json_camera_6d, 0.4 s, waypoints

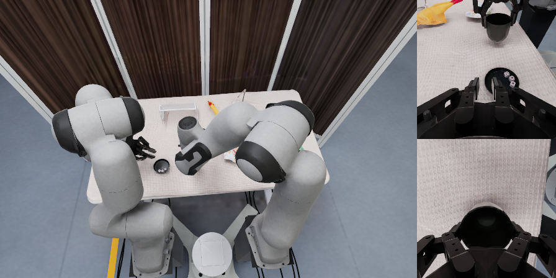R -73 115 1149, 1 53 85, 7 84 -53, 71. L -281 72 1172, 79 35 51, -4 85 -52, 22. Camera 1113, 0 -53 -85
{"right": {"position": [-0.073, 0.115, 1.149], "rotation": [0.997, -0.067, 0.026, 0.070, 0.843, -0.533], "gripper": 0.071}, "left": {"position": [-0.281, 0.072, 1.172], "rotation": [0.615, -0.389, -0.686, -0.043, 0.852, -0.522], "gripper": 0.022}}

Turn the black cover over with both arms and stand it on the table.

{"right": {"position": [-0.073, 0.122, 1.167], "rotation": [0.998, -0.062, 0.032, 0.070, 0.847, -0.527], "gripper": 0.031}, "left": {"position": [-0.281, 0.072, 1.172], "rotation": [0.615, -0.389, -0.686, -0.044, 0.852, -0.522], "gripper": 0.022}}
